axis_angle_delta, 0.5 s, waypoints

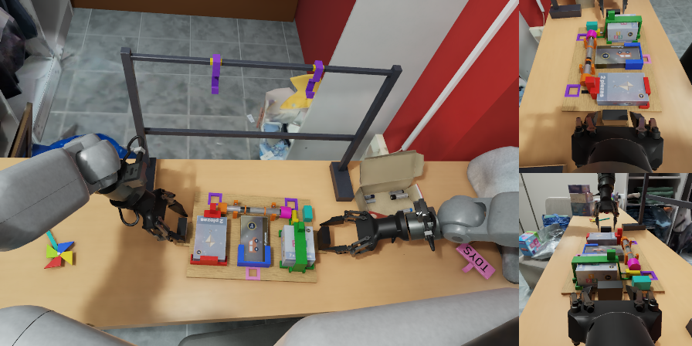R 350 -105 38, 14 87 -47, 99 -16 0, 66. L 408 231 41, -9 -57 -82, -99 16 0, 64. Camera 15 232 873, 53 -20 -83, -16 -98 14

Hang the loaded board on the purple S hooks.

right position: 0.0 0.2 0.4; rotation: -0.60 0.18 0.78 0.1; gripper: 3.0
left position: -0.2 0.0 0.4; rotation: 0.16 0.81 0.57 0.2; gripper: 3.0
